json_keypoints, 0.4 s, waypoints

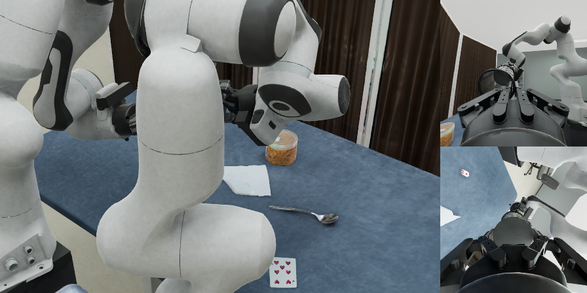R 402 69 271, -13 92 -38, -54 25 80, 85. L 353 135 241, 16 -91 37, -99 -17 1, 7. Camera -476 -730 982, 62 54 -57, 66 -75 0
{"right": {"points": [417.6, -41.4, 315.7, 430.9, 55.4, 228.5, 374.1, 82.1, 312.7]}, "left": {"points": [334.1, 245.2, 196.2, 339.7, 133.2, 241.1, 366.6, 137.7, 240.8]}}

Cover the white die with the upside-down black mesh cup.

{"right": {"points": [417.9, -41.4, 315.7, 419.7, 60.9, 245.8, 386.3, 76.7, 295.2]}, "left": {"points": [334.3, 245.5, 196.3, 343.2, 134.1, 241.2, 363.4, 137.5, 241.0]}}
